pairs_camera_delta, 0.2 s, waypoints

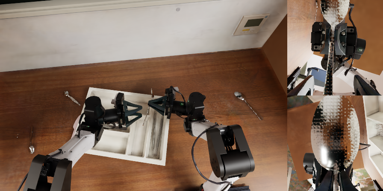R 32 34 801, -98 -15 11, -1 64 77, 9. L -18 66 764, 98 -13 16, 3 -69 -72, 47. Camera 917, -2 -45 -89

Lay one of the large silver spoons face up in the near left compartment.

R: position x=-7 y=-3 z=-13 rotation rx=-2.2 ry=-1.5 rz=-0.9 grip=-9 | L: position x=+2 y=+1 z=-8 rotation rx=-0.4 ry=+1.5 rz=+1.3 grip=+1
